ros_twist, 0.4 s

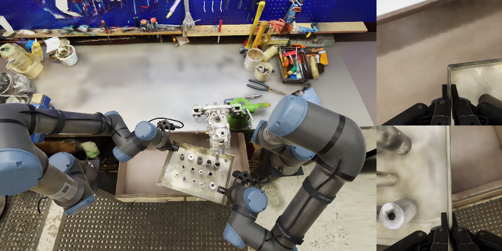R -141 -187 51, 24 14 -96, -37 -90 -22, 4. L 90 55 49, 7 -27 -96, -38 -90 22, 4. Camera -278 -10 1069, 44 -2 -90, -7 -100 -1

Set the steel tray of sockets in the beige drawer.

right_twist: {linear: {x: 0.039, y: -0.044, z: -0.024}, angular: {x: 0.01, y: -0.01, z: 0.12}}
right_gripper: {position: 0.000}
left_twist: {linear: {x: 0.006, y: -0.014, z: -0.024}, angular: {x: 0.00, y: 0.00, z: 0.13}}
left_gripper: {position: 0.000}
